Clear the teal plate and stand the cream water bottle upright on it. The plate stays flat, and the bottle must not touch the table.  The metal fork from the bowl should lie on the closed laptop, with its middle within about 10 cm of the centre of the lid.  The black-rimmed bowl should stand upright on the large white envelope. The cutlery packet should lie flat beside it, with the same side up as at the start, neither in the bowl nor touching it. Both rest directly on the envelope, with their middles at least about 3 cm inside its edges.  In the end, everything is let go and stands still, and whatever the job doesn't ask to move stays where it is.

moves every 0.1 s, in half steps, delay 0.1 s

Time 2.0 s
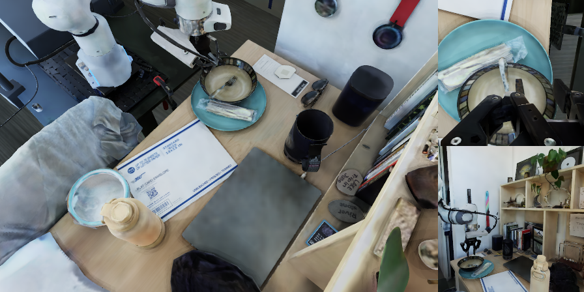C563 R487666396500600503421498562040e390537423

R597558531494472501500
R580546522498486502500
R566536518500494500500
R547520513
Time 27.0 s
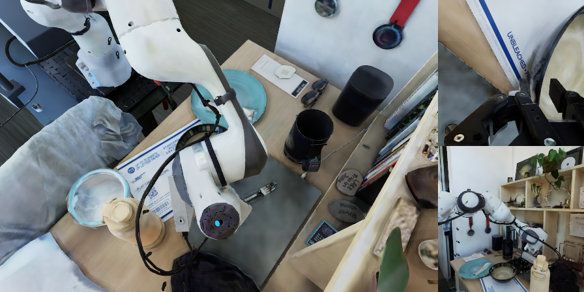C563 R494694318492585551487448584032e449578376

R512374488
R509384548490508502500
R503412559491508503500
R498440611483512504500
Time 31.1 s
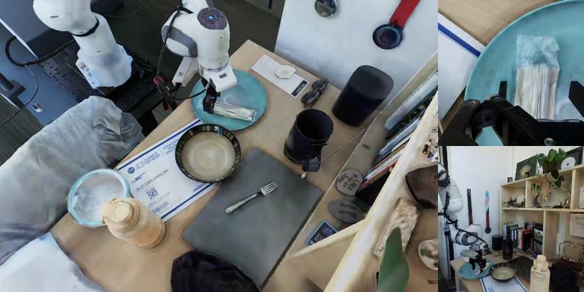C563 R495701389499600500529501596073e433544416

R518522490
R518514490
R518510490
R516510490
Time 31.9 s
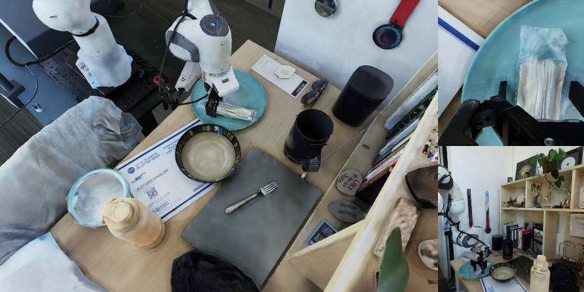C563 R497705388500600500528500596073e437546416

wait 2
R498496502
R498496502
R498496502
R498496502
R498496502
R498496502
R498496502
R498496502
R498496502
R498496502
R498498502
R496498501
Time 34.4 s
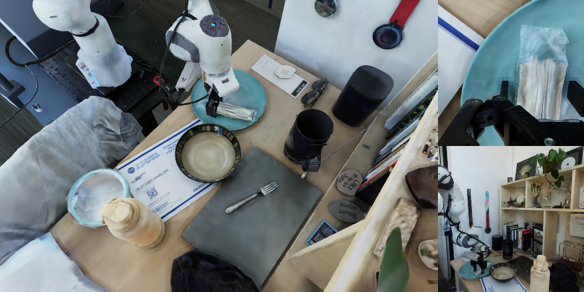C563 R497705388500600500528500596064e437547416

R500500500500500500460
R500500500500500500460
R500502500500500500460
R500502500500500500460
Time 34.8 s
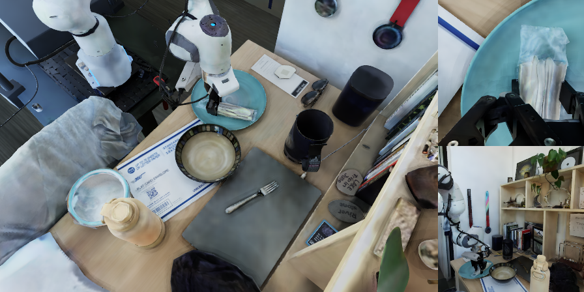C563 R497704388500600500528500596048e437546416

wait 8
R500472500
R500444500
R498394500500502500490
R494350499500504502490
R463344474500516502490
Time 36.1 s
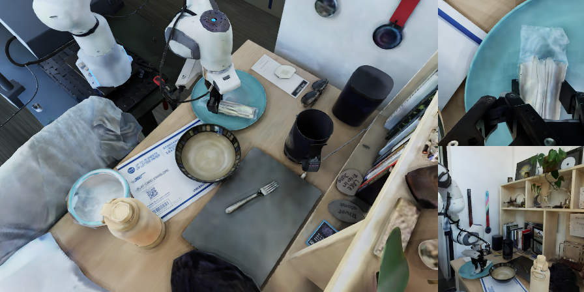C563 R498699387500600500528500596048e431544416

R432352452500526500490
R394402422500538500490
R367446401500544500490
R354480391500550502490
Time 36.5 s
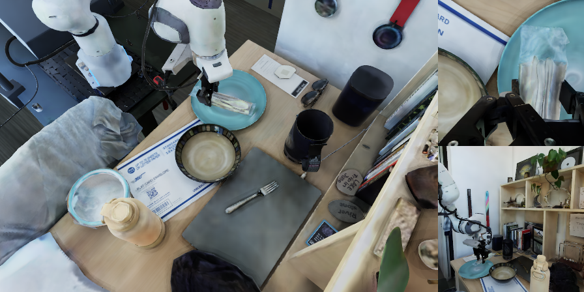C563 R491680379501600500540500592048e411538417

R355496389499554504490
R364498393499554504490
R372496394500554502490
R382494398500550502490
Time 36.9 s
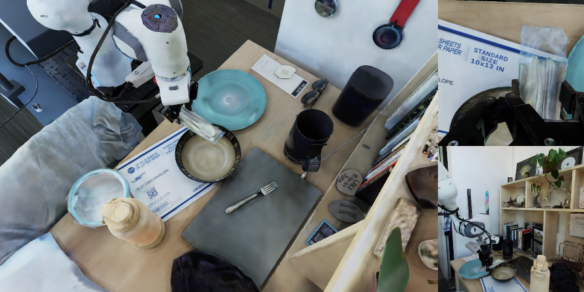C563 R470680362501600500563499578048e400537416

R386494398500544502490
R397502406500538502490
R404508409498532502490
R432536427497520504490
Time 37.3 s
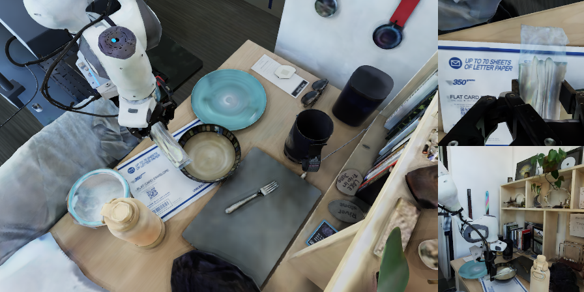C563 R453680348502600501579498561048e397537415

R455562439497512504490
R482584461497506506490
R498596473499502506490
R507594483497498508490
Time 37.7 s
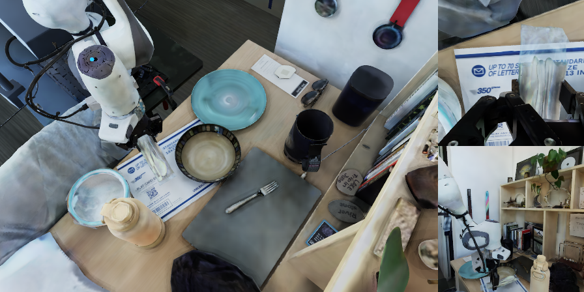C563 R446687342503600501584497554048e402538411

R511586483497498508490
R513572482497496508490
R513560480497496506490
R511546477497496504490
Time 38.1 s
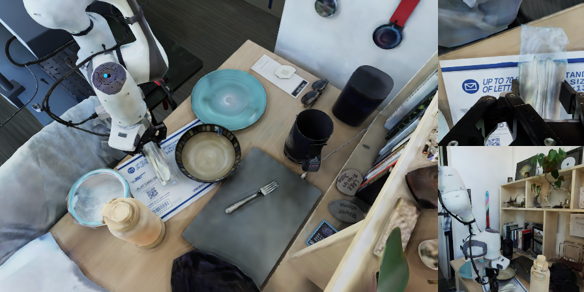C563 R446698344502600501585498553048e416541404

R508538475
R506524475
R506514475
R506506477
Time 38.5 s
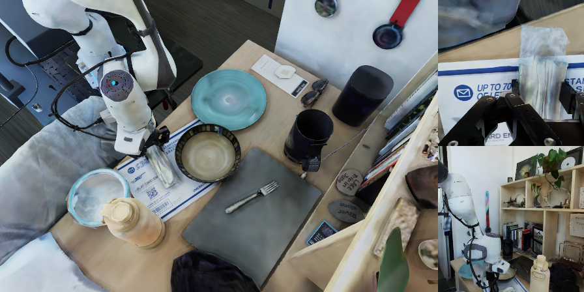C563 R447704344501600501584499554048e423544401

R507502479
R507502481
R505502482
R502504488
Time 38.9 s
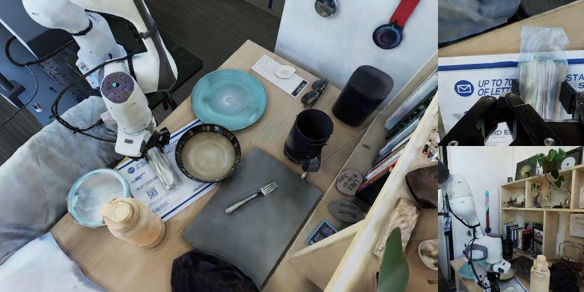C563 R447704342501600501584499554048e424545400

R501504494
hold
hold
hold
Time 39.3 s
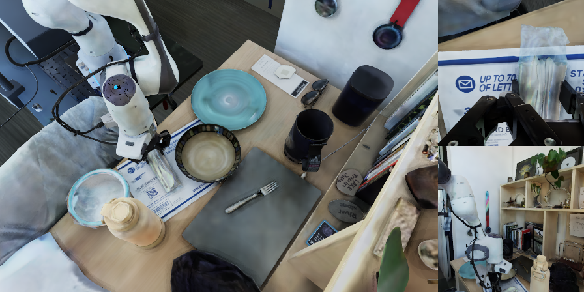C563 R448704341500600500584500555048e425545400

hold
hold
R500498502500500500514
R500498502500500500509
R500498502500500500509
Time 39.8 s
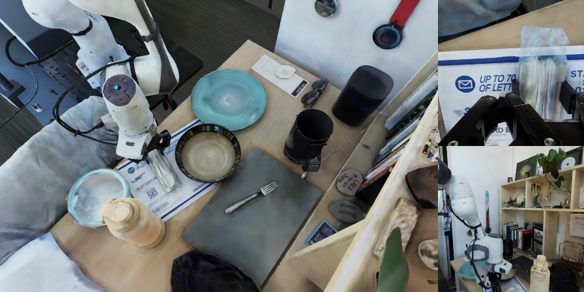C563 R448704341500600500584500555051e425545400

hold
hold
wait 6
R500472502
R500446502
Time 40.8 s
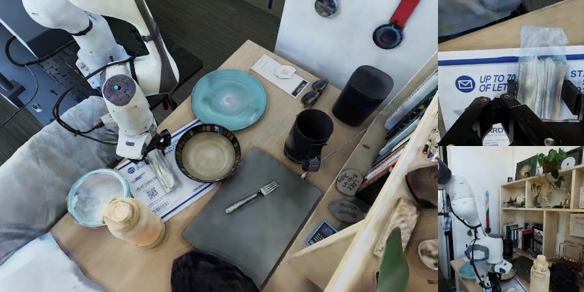C563 R448704340500600500584500555057e424545400

R499400504
R500364512
R501338510505498497500
R499324506505494495500
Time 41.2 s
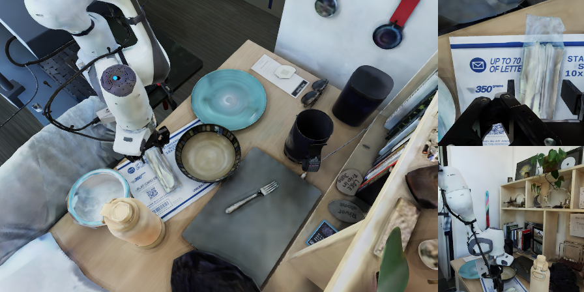C563 R448693338497600498582503557057e414541405

R498322488503486494500
R493324467503480496500
R486332443502474500500
R484342429502468502500
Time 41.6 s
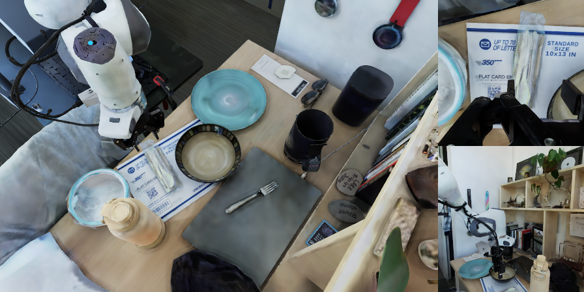C563 R450668336501600499578499563057e391538416

R484350419501466504500
R483354413501464506500
R485366399501462506500
R490376387501462506500
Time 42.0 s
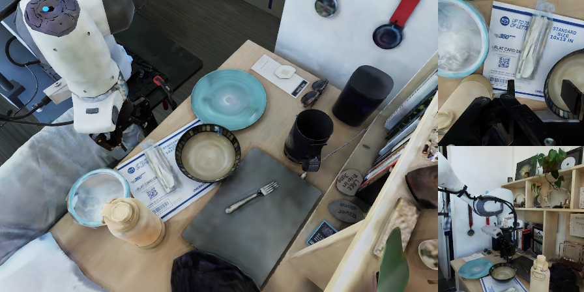C563 R448645325503600499566499575057e384538419

R497406370503464507500
R502434353505468507500
R506468349504472511500
R509492348504476513500
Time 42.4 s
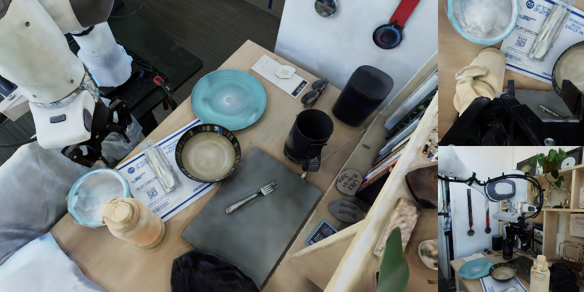C563 R446630308506600498553498585057e390538414

R510506364504482515500
R510510378502486514500
R508510402502490512500
R504506422502494510500
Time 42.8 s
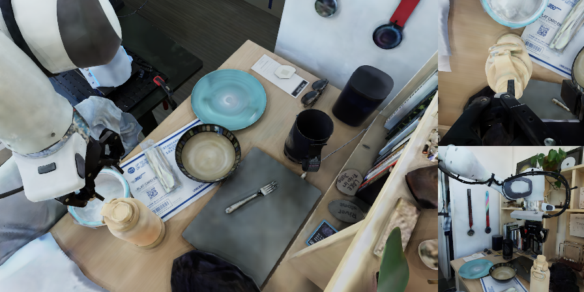C563 R447630290504600499546500589057e408540405

R502504448503496509500
R503500468503496507500
R505500482503498505500
R505498491
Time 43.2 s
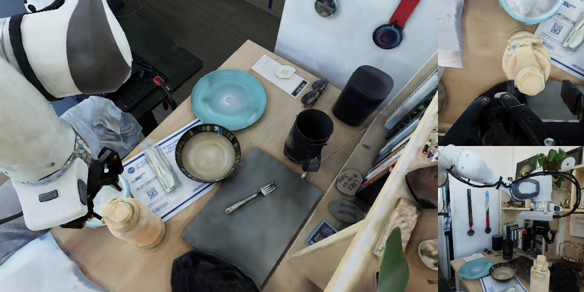C563 R447630283501600498545502589057e417543400

R505500495
R503500494
R503502494
R501504494
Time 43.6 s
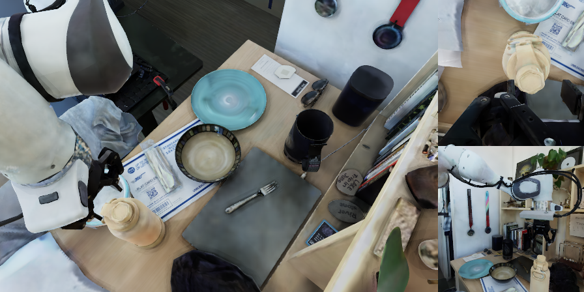C563 R447630283500600499544501590057e418543399

R501504496
hold
hold
hold
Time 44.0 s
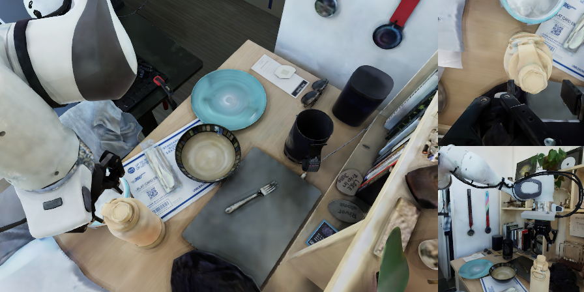C563 R447631282499600500544501590057e419544398

hold
hold
hold
R502498502
R502498502
R502498502
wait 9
R502524502502500500531
R502548502502500500531
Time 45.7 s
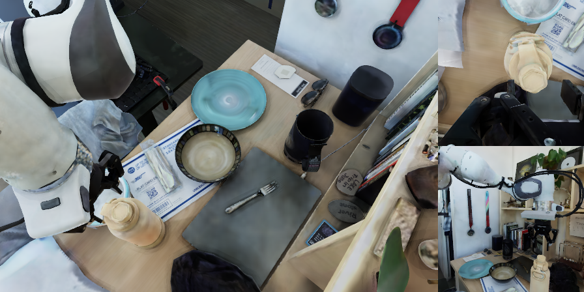C563 R447630282500600500544500590058e419544398

R500574502500500500528
R499594496498500500518
R498600490496500501508
R498596488
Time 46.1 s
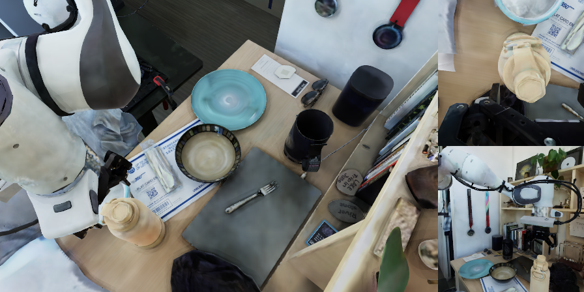C563 R448638284501600502544498590088e420545397

R498584486
R498572486
R496558485
R496548485
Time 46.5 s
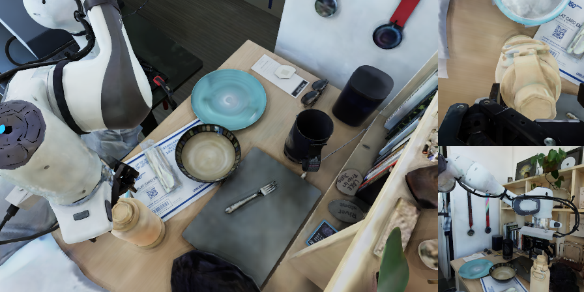C563 R448649284500600502544498590088e423547395

R496534485
R496524485
R496516485
R498514486
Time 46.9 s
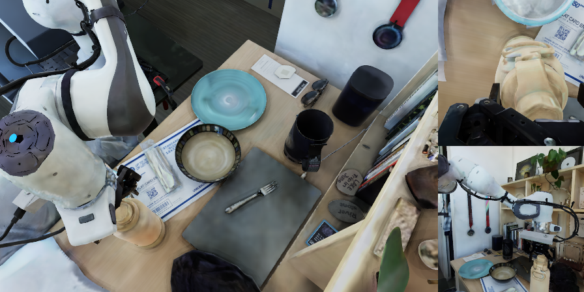C563 R448652284500600502544499590088e425547394

R498512490
R499510494
R498506498
hold
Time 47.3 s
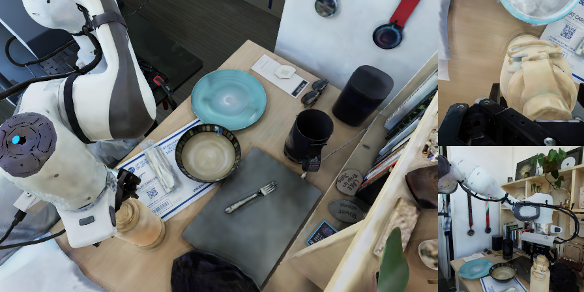C563 R447654282500600500544500590088e425548394

hold
hold
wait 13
R500498500502500498460
R500498500502500500460
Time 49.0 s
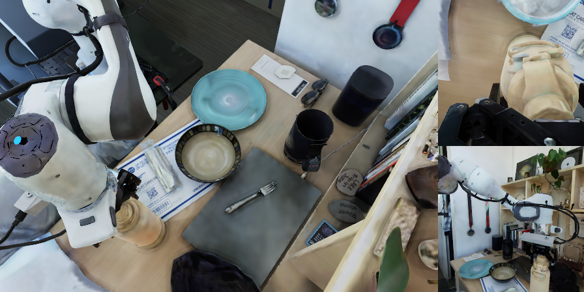C563 R447654282500600500544501590086e425548393

R500498500502500500460
R502498500502500500460
R500500500502500500460
R500500500502500500460
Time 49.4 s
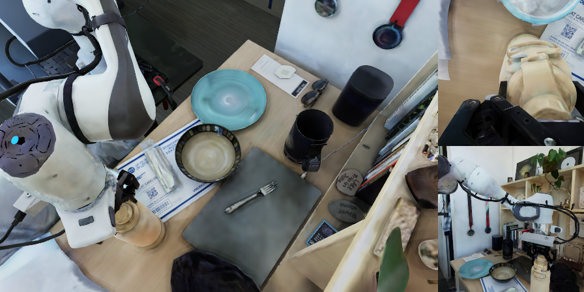C563 R447654282500600500544500590073e425548393

R500500500502500500460
hold
hold
hold
hold
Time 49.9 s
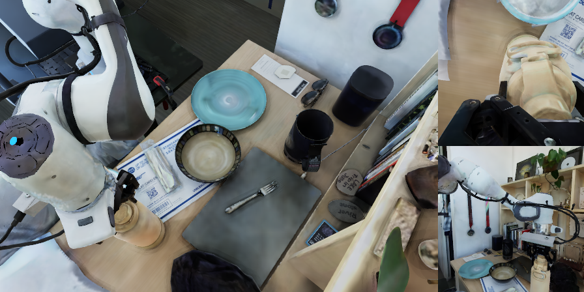C563 R447654282500600500544500590072e425548393

hold
hold
hold
hold
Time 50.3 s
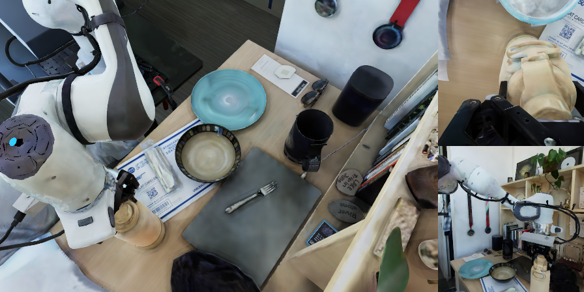C563 R447654283500600501544499590072e425548393

R505474497
R507448493
R514402488
R517358480496500501460
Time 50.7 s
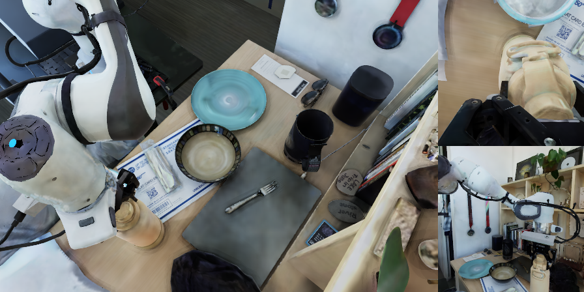C563 R448652283500600502543498590070e425548393

R527332496494500501460
R532320517494500501460
R545358567494498501490
R556402611494494501490
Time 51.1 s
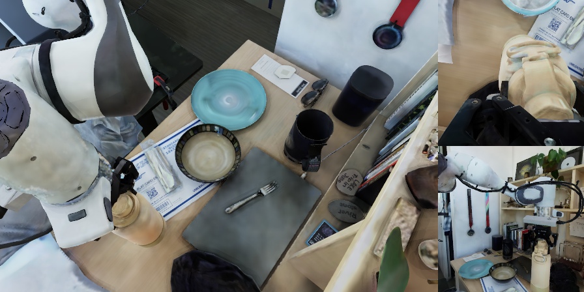C563 R453633282500600503541498591070e422546396

R566446643494490501490
R569476664496488499490
R565492673496484497490
R561494673495482495490
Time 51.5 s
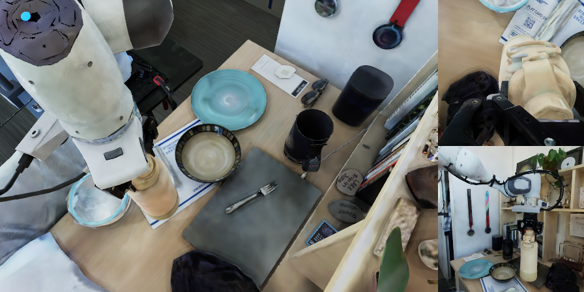C563 R464625300497600503536498593070e413541405

R560494667493482493490
R561492663491480493490
R563492659489480490490
R564494657489478490490
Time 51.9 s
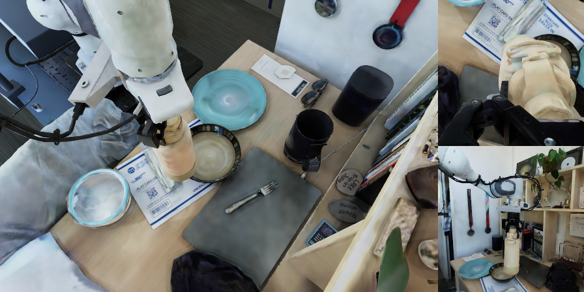C563 R474626324496600505526496597070e402538413

R564494655489478490490
R564494653489478492490
R565494649489480492490
R565496647489480492490
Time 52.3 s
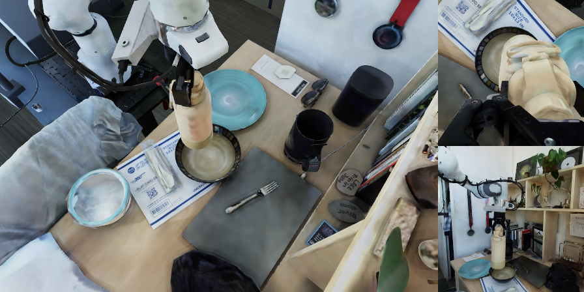C563 R485626348497600505513496599070e394537418

R562496641489482492490
R561496634491484491490
R558494628493488491490
R559494622494490489490
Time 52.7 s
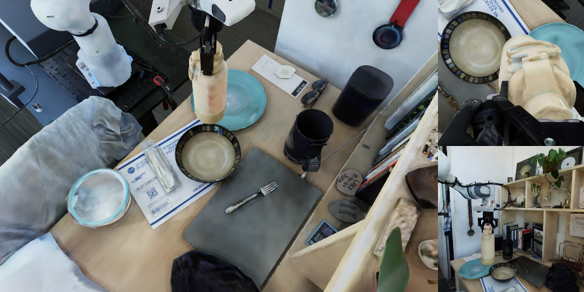C563 R494627370495600502502498600070e392537421

R557498618496492489490
R556502611496494489490
R548522596498498490490
R543542579498500490490
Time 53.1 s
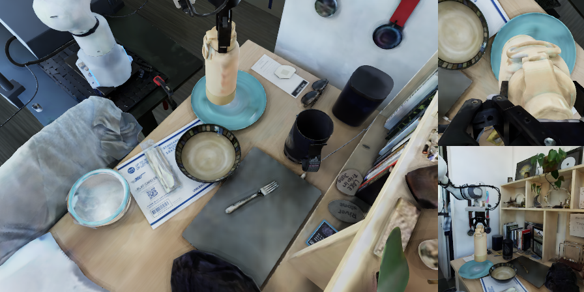C563 R502628387495600501496499600070e393537422

R533562551498502490490
R524574532497504491490
R516576516499504492490
R511570510499504492490
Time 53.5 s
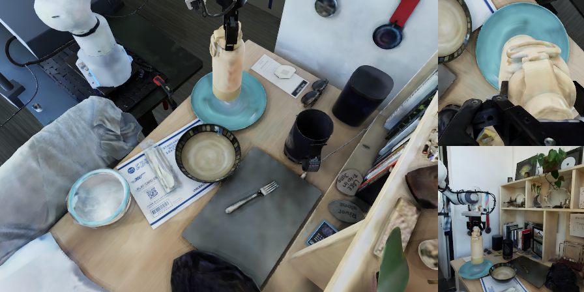C563 R506637395496600501494499600070e396537422

R511560508499504492490
R509552505498504490490
R510542503498504490490
R508534503498504490490
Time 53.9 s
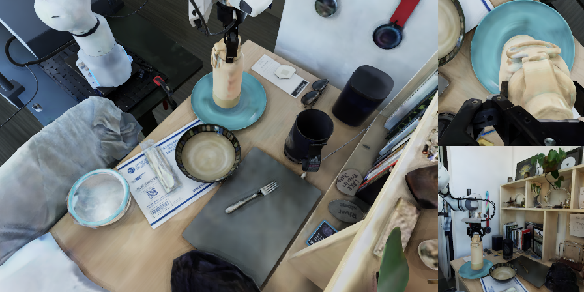C563 R506648396496600501494499600070e401537422

R508524503499504492490
R508518501499504492490
R508508501499504490490
R508500501498504490490
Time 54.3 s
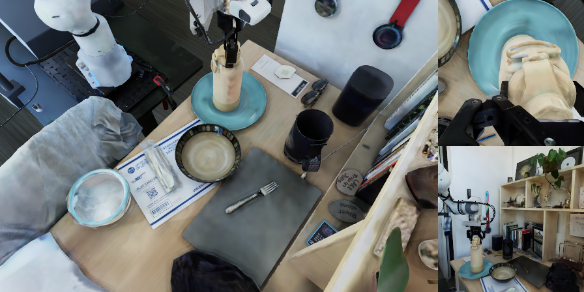C563 R506653396495600501494499600070e403537422

R508496501498504490490
R506496501499504490490
R506496501499504492490
R506496501499504492490
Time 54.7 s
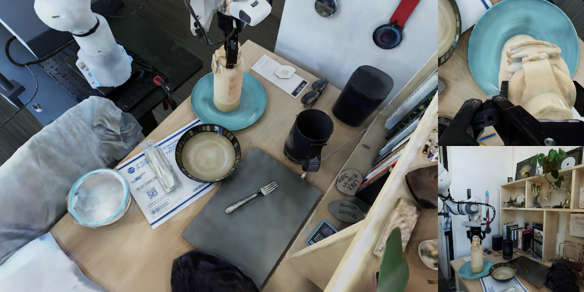C563 R506653396496600501494499600070e403537422

R504496503499504492490
R499496504499502494490
R497496506
R497496506
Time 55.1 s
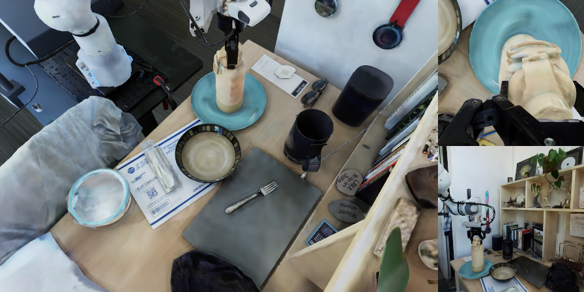C563 R507653396499600500496500600070e402537422

R497496504500500500518
R498496502500500500518
R500496498500500500518
R498498498500500502512
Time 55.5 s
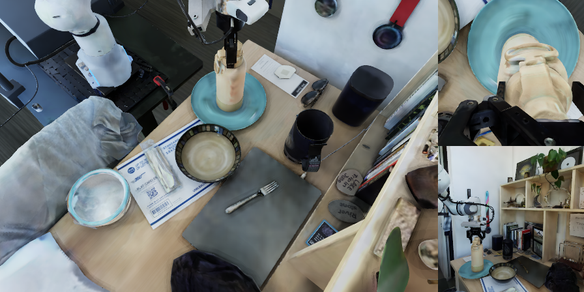C563 R507652396501600500496500600081e401537422

R496506497
R494514499
R494514499
R494514499
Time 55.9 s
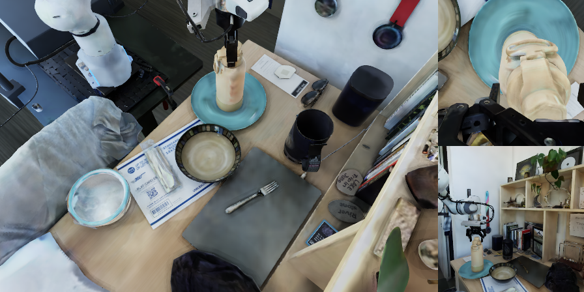C563 R508651396502600500497500600088e400537422

R496510497
R500506498
hold
R503498496
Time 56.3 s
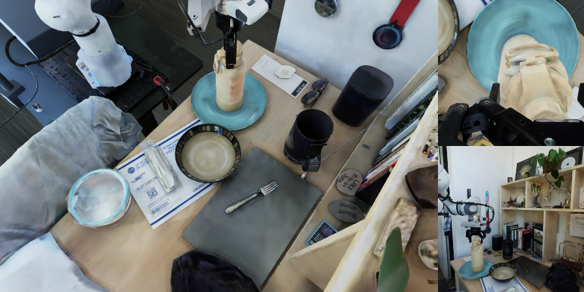C563 R507653397500600501497499600088e401537422

R505472497
R505446497
R504408499
R502376500
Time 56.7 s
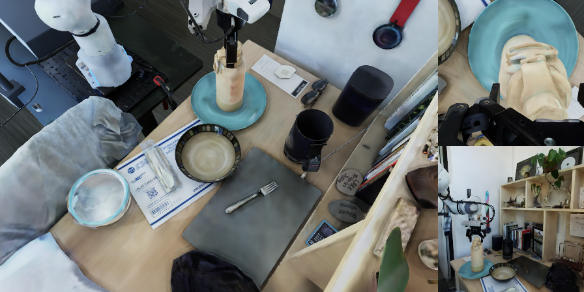C563 R507650396499600501497499600088e400537422

R489366504
R478368509
R459400514
R445428516
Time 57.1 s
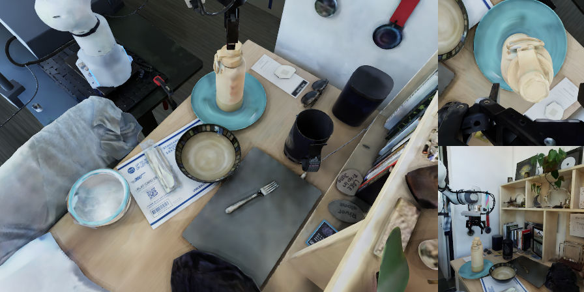C563 R506632396499600502497498600088e394537422

R445458516
R447478514
R462494511
R473502508
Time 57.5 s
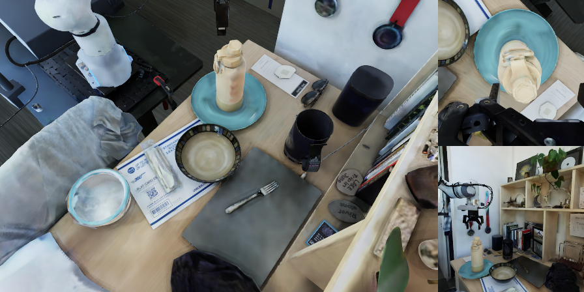C563 R500625398499600502497498600088e386538423

R483504506
R488504502
R490504502
R490502501
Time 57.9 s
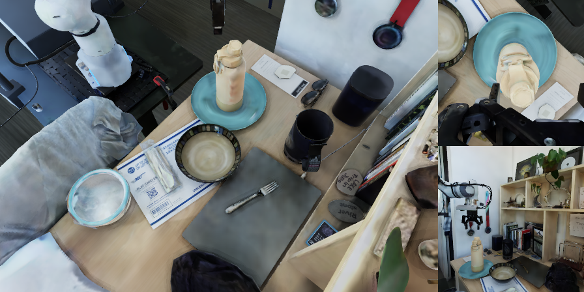C563 R499625399499600502497498600088e383538424

R492502501
R494500499
hold
hold
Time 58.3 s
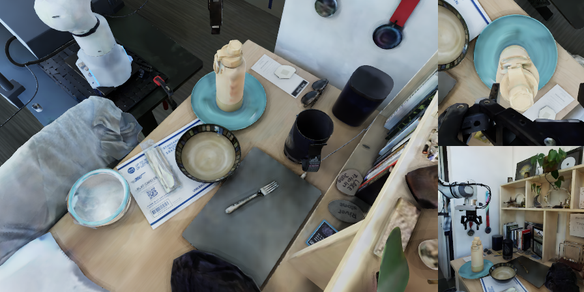C563 R497625399499600501496499600088e382538424

R505502497
R506502499
R506502499
R506502499
